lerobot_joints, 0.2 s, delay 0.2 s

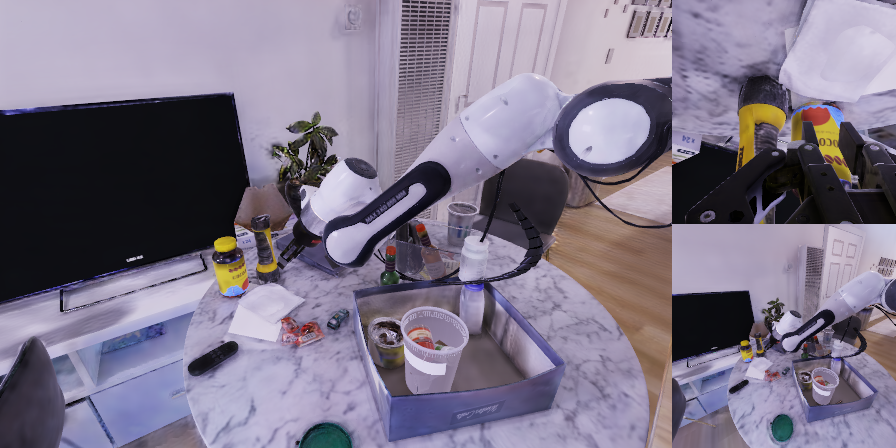R joints 5 65 10 -69 -9 173 -8, 866 197 125, 58 20 -79, -36 93 -4, 24. Camera 238 598 591, 66 -61 -45, -69 -72 -3
{"j1.pos": 5.3, "j2.pos": 64.6, "j3.pos": 9.5, "j4.pos": -69.2, "j5.pos": -8.7, "j6.pos": 172.8, "j7.pos": -8.0, "grip.pos": 27}

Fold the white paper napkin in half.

{"j1.pos": 5.6, "j2.pos": 50.2, "j3.pos": 7.6, "j4.pos": -83.5, "j5.pos": -8.4, "j6.pos": 166.0, "j7.pos": -5.6, "grip.pos": 37}
